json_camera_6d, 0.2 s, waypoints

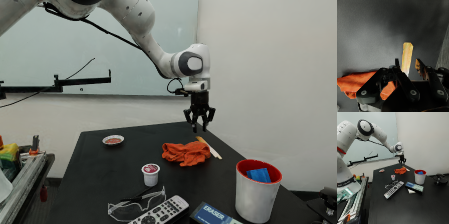R 135 75 797, 3 98 17, 96 -8 27, 41. Camera 346, 0 -96 -28
{"arm": {"position": [0.135, 0.075, 0.797], "rotation": [-0.276, -0.158, 0.948, 0.961, -0.076, 0.267], "gripper": 0.041}}

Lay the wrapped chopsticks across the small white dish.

{"arm": {"position": [0.137, 0.078, 0.799], "rotation": [-0.267, -0.136, 0.954, 0.963, -0.077, 0.259], "gripper": 0.041}}
